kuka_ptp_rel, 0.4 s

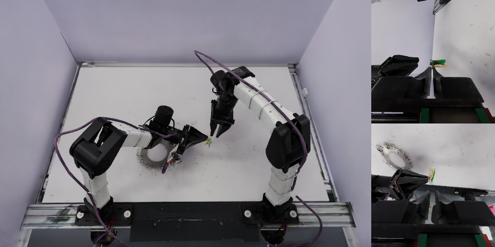R joints 27 109 101 -83 -13 35, 261 -104 166, -11 21 -97, -14 -97 -19, 12. L joints -37 107 49 26 69 111, 256 -65 121, -31 -93 -20, -9 24 -97, 3. Camera -172 9 946, 52 0 -86, -1 -100 0

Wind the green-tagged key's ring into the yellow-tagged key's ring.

R: PTP_REL {A1 -0.25, A2 -0.38, A3 -0.36, A4 0.28, A5 -0.43, A6 0.26}
R: GRIP(11.4)
L: PTP_REL {A1 3.37, A2 -8.27, A3 1.68, A4 -20.07, A5 -5.21, A6 -0.31}
L: GRIP(0.0)
